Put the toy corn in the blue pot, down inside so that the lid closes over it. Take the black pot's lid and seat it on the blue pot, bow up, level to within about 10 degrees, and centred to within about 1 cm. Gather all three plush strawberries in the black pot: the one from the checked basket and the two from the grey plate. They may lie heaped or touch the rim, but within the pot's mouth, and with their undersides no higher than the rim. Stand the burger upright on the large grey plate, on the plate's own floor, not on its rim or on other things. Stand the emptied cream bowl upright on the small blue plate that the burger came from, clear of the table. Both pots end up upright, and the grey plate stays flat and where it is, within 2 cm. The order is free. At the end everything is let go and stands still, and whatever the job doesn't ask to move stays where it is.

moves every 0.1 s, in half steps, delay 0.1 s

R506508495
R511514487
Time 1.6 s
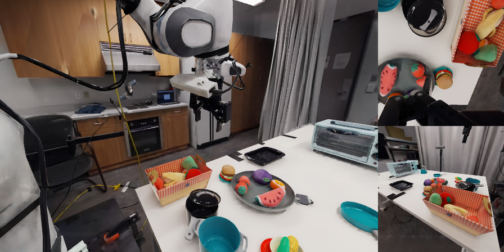C516 R512536374498596528432479570084e425431288

R532536470495500498500
R552554453494500497500
R578578433487498493500
R593596418483498493500
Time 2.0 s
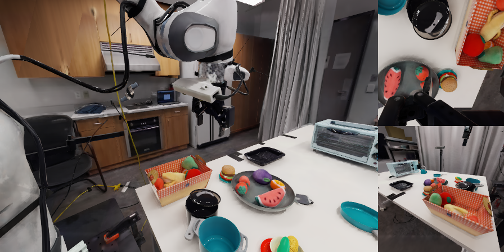C516 R516541369499597525433480571084e428432290

R602608411479498490500
R607612411477498491500
R609612411475498491500
R612610412475496491500
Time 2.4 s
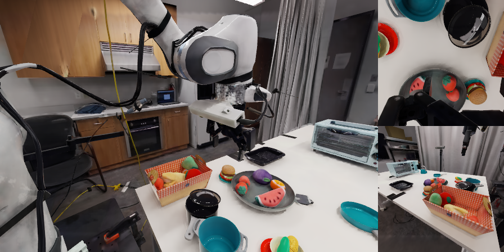C516 R529557355502599515433490573084e438433298

R615608413474496489500
R616608415474496489500
R616608415475496491500
R616608415476496492500
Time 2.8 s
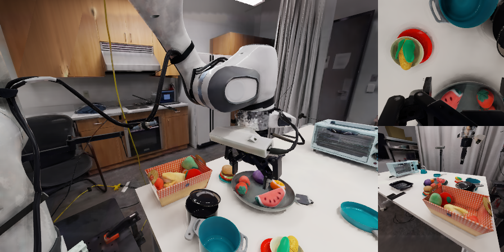C516 R542573342506600503433502574084e452437306

R610600420480496492500
R603592429483496493500
R582568446488496495500
R566548461491496496500
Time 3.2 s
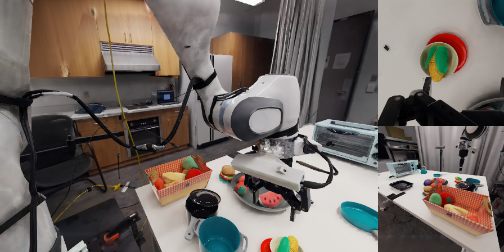C516 R554587330508600495433509574084e464444313

R546524480495496496500
R534508491498496496500
R523500497498496496500
R519496497
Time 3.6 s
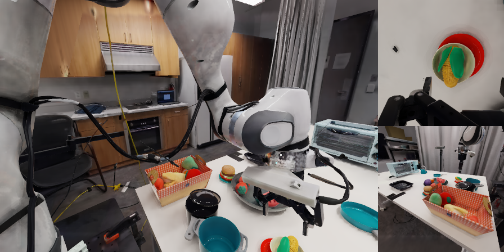C516 R558590328508599493433511573084e469447316

R516496496
R516496496
R513498495
R511500494
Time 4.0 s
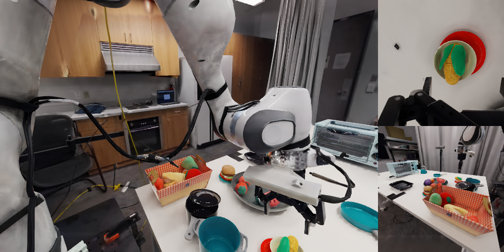C516 R559590328509599493432512573084e469447316

R507502496
hold
hold
hold
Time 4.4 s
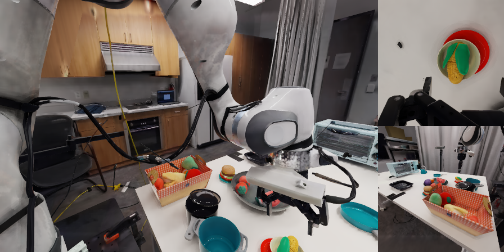C516 R560590328509599492432512572084e470448316

hold
hold
R510512502500502500468
R519524501502504499468
R521556498503510501470
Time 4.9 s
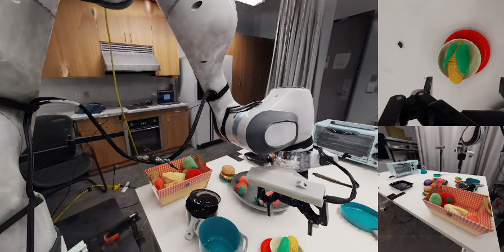C516 R561590328510599492432513572077e470448316

R520586494504518500480
R515598499505516502489
R513598502503512501500
R511580508503508501500
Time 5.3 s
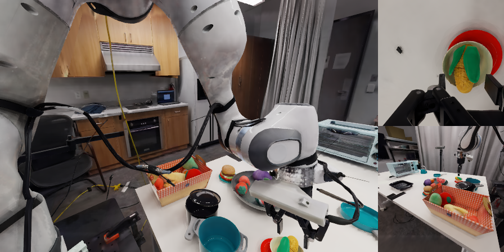C516 R563602325509599492436513576052e477455319

R510560511504506500500
R498540510504504500500
R488526506504504500500
R486514507505504502500
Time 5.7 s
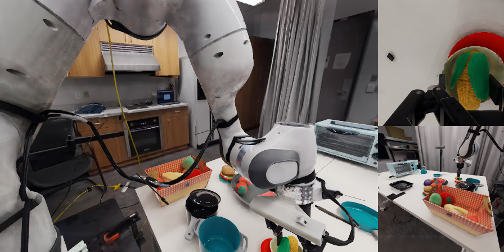C516 R564610325509599491436513576052e482460321

R487506509505504502500
R489502508505504502500
R490500507
R490500507
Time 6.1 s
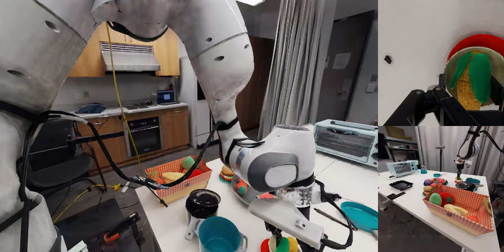C516 R563611325509599491437513576052e482461321

R489500510
R490498507
R491498505
R494496501
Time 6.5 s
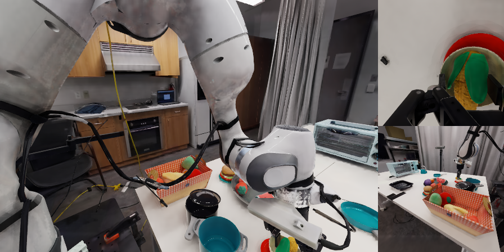C516 R563612326509599493438511577052e483461320

R496496500
R497494499
R498494501
R498494501
R498494501
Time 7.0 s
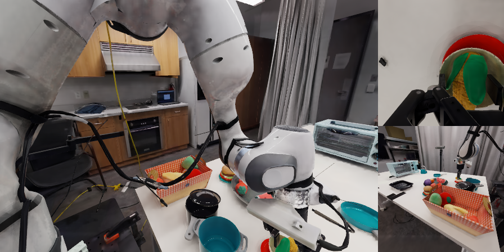C516 R562611326509599493438511578052e482461320

hold
hold
hold
hold
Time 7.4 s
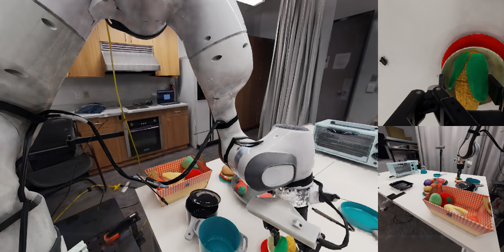C516 R562611326509599493438511578052e482460320

hold
hold
R500502500500500500460
R500502500500500500460
R500502500500500500460
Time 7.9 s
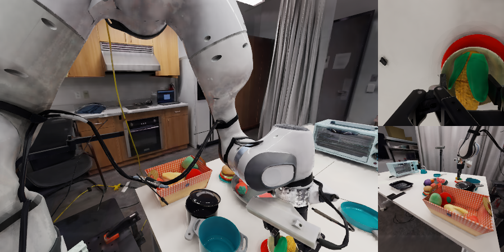C516 R562611326509599493438511578040e482460320

R500502500500500500460
R502502499500500500468
R502502499500500500470
R502502499500500500470
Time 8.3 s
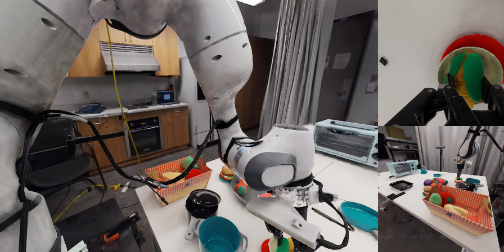C516 R562611326509599493438511578031e481459320

R502502499500500500470
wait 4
R493490499
R486478498
R485446501
R481412503
R471384506
R458366506
R419368508499504507490
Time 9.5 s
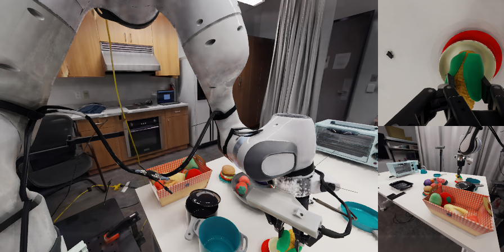C516 R562600327510599495437511577031e475453317

R387378509502510508490
R352402510504514512490
R327422506504514512490
R313448505506514511490
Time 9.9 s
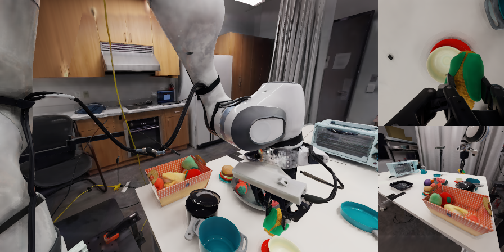C516 R547585329506600497439507579031e461442311

R308468503506514511490
R330496503506514511490
R356518501504512507490
R406530502504510503490
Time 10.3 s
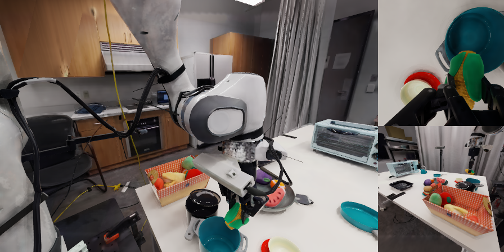C516 R525584330501600499442502581031e449435304

R445534504503508501490
R475524504502508499490
R492514506500506500490
R499508507
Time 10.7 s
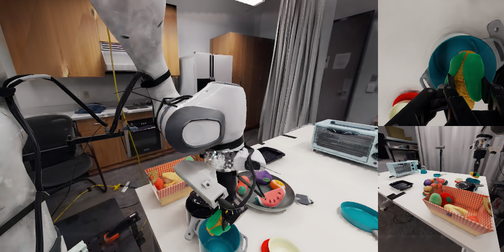C516 R516588329499600500444499583031e446434302

R502506508
R502506508
R502506508
R504504507
R505504504
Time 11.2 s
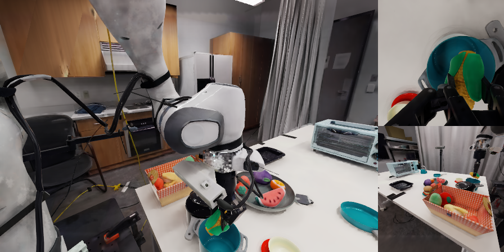C516 R515588330499600500444499583031e447435303

R505502502
R506500499
R504498498
R504498498
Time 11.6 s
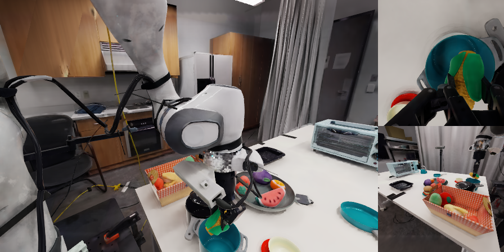C516 R516588330499600500445500584031e447435304

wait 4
R506512503
R516524505
R516556505
R513586504
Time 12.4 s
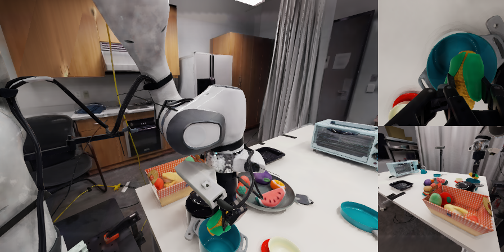C516 R517590331500600500447500585031e450436306

R508598503
R504600500
R507582496
R509564495
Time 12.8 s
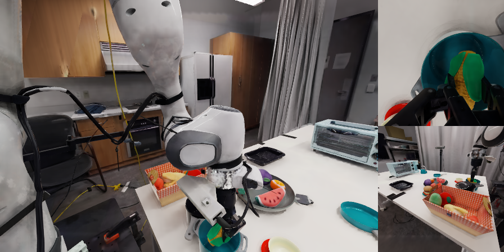C516 R517601331499600499447500585031e458441314

R501544493
R491530491
R490516494
R494506497
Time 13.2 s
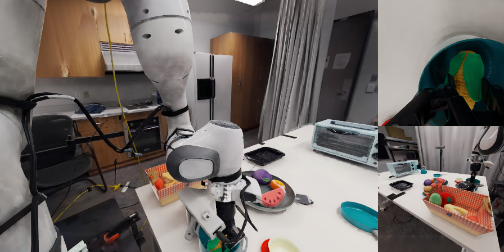C516 R516609330499600498447501585031e464445318

R495500498
R496498497
R496498497
R495498496
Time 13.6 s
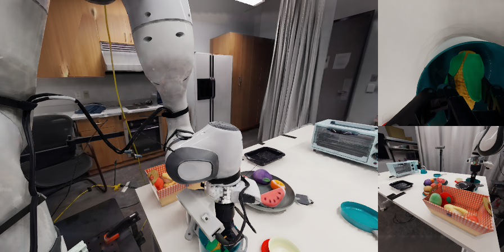C516 R516609331499600499446501584031e465446318

R497496495
R495496496
R497496499
R496496502
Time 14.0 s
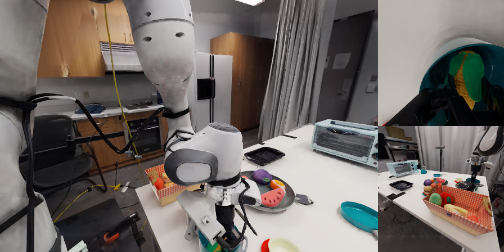C516 R516610330499600499445500584031e466446318

R497494504
R498494501
R500494500
R500496500
